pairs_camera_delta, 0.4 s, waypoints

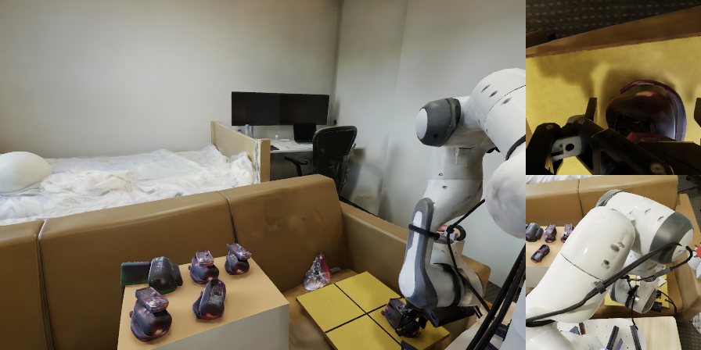R 463 491 806, -3 94 35, -95 8 -30, 85. Camera 776, 0 -96 -28

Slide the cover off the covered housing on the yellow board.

position x=+4 y=-58 z=-21 rotation rx=-1.6 ry=+0.5 rz=+1.4
